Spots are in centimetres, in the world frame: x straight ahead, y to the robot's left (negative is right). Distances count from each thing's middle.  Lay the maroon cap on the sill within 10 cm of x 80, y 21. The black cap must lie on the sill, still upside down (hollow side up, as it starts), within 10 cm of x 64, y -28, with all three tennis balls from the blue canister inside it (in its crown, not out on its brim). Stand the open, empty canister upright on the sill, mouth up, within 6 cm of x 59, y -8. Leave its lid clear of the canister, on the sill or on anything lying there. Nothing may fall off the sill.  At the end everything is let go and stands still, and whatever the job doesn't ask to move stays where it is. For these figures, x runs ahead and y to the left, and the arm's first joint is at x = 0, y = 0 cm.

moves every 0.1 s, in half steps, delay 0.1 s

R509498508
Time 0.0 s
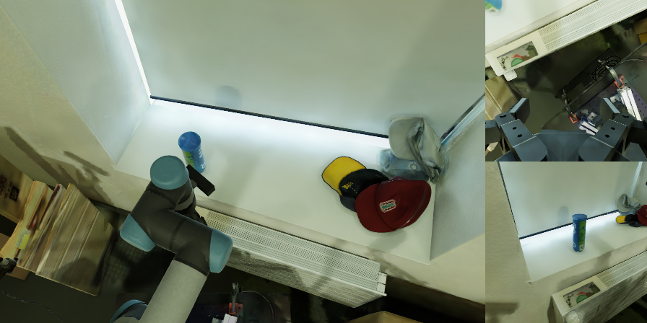C562 R458743332499600499574500433085

R532492530501506496500
R571486565503514494500
R621480605505524489500
R677478642507534484500
R734482672508544480500
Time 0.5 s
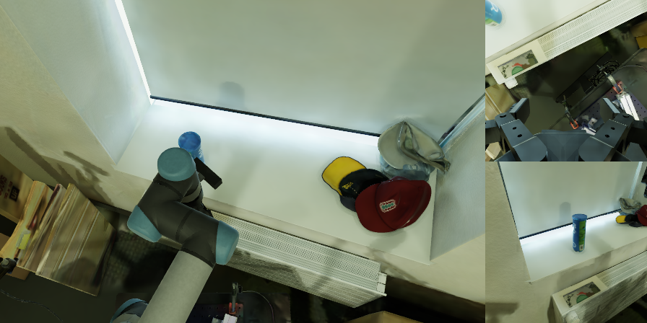C562 R465741338501600500571499429085

R698488640507536484500
R742500649507542481500
R683504607505530486500
R739518621507538484500
R686518590504530487500
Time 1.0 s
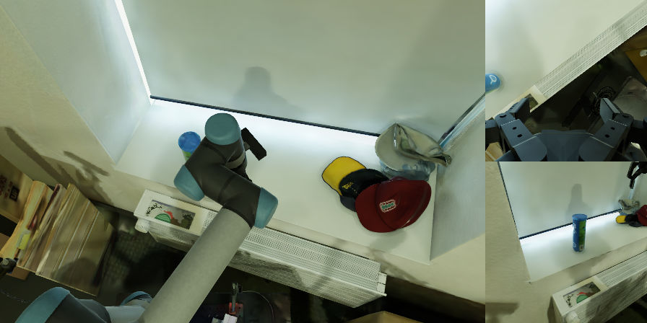C562 R496739361510599503555496417085

R750534604505540483500
R695530577505530486500
R761550584507540481500
R705544561505530486500
R766566561505540483500
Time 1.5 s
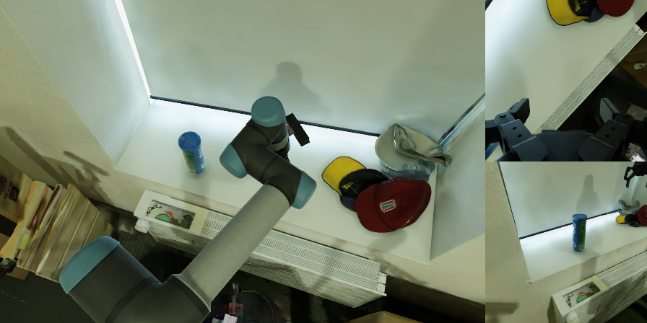C562 R529743375519598503539495408085

R706556543504530487500
R761580537505540483500
R701564524504530487500
R746588515505538483500
R688570506504528487500
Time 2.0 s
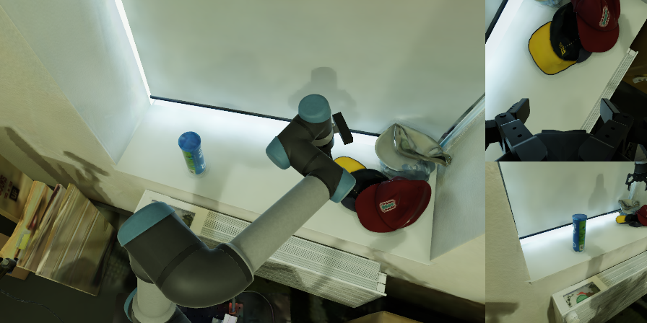C562 R564752382527596502522496403085

R723592495504534484500
R739606482504536484500
R693588481504530487500
R693594472504530487500
R666588468503526489500
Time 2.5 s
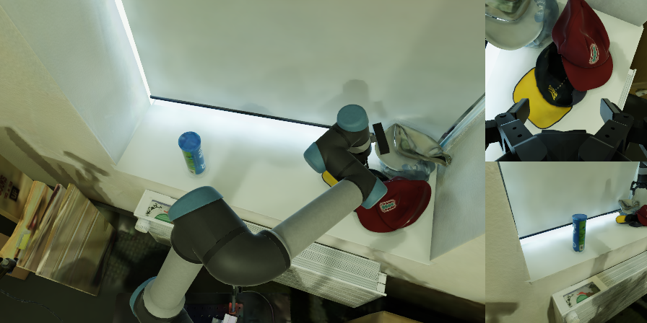C562 R599766382536593499504497400085

R635574472501522490500
R594554477500514494500
R558536483500510497500
R532522489
R515514493
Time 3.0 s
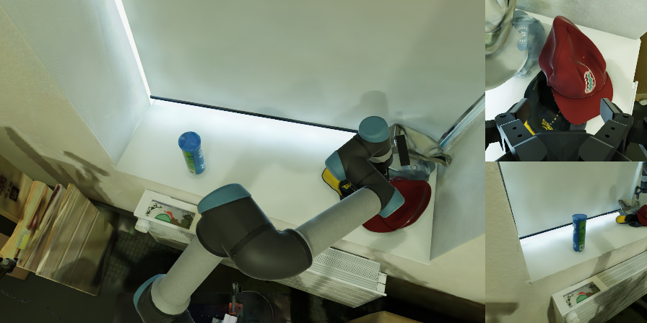C562 R614774379539592496495498400085

R507508496
R504506496
R503506497
R501504499
hold
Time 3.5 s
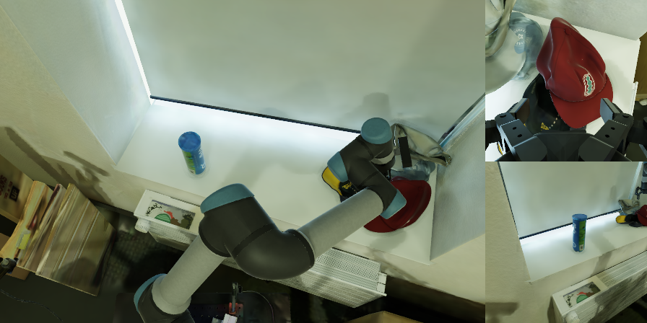C562 R616775378539592496494498400085

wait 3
R517508502
R561532506
R618564508
R663598504500502500500
R680616498
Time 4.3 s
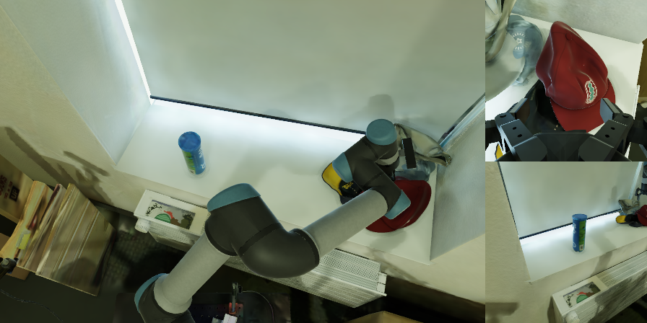C562 R622778378539592495494498400085

R655608494
R612580493
R566550494
R534528496
R516514498
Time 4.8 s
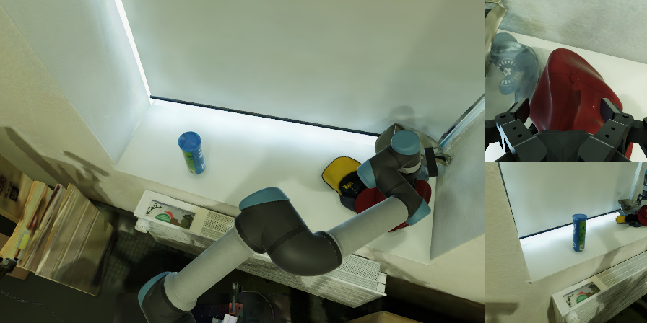C562 R643792378539592495493498400085

R507508498
R503504500
hold
hold
hold
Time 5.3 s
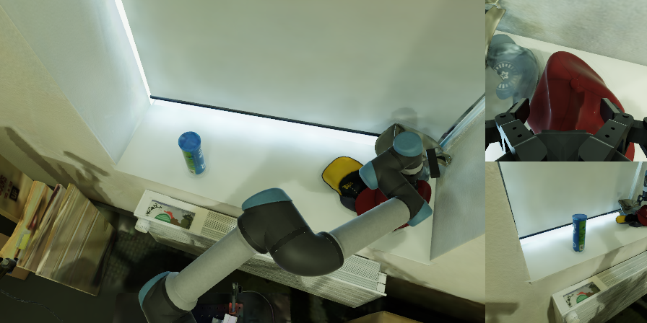C562 R644793378539592495493498400085

hold
R500498500500502500460
R500498500500502500460
R500498500500502500460
hold
R499500501499500499460
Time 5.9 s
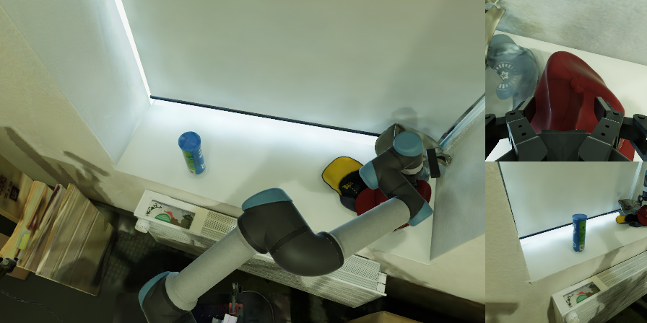C562 R644793378539592495492498400057

R499500501499500499460
R499502501500500500460
R499502501500500500460
R499502501500500500464
R499502501500500500465
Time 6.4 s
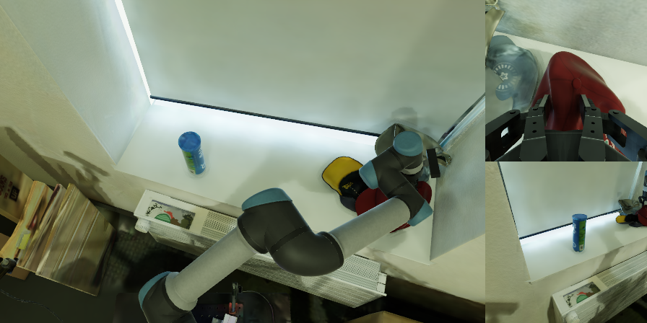C562 R644793378539592495492498400035

R499502501500498500466
R499502501500498500466
hold
hold
hold
hold
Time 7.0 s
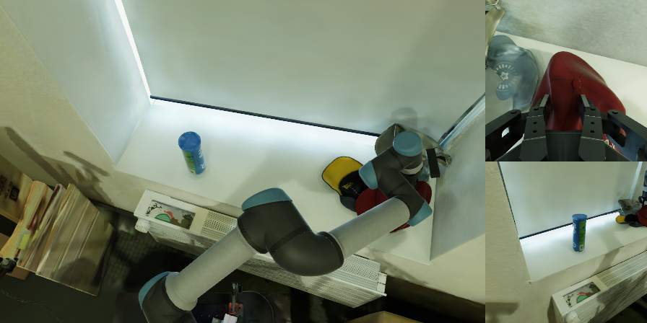C562 R644793378539592495492498400034

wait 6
R497490500
R497478500
R496448501
R494418500
R476392505
R461372506
R428366514
R400366518501498499490
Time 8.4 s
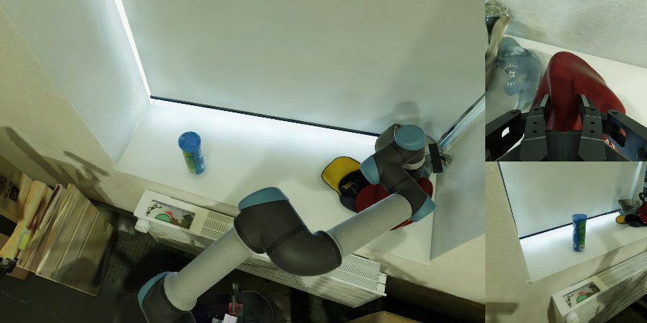C562 R642784378538592495493497400034

R376370522501496499490
R398400516
R387402516
R380402518500496497490
R365394520
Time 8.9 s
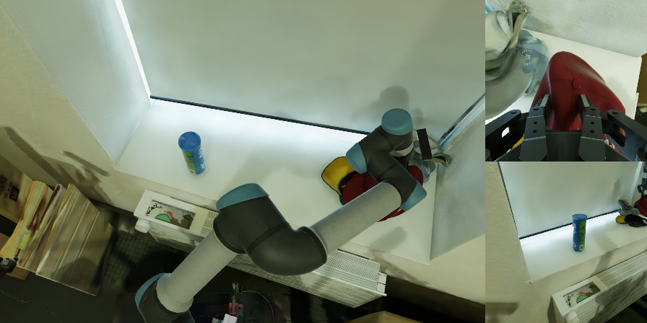C562 R625767382538592496495497400034

R390414516
R384410516500496497490
R377406518
R365396520501496499490
R352388521501494499490
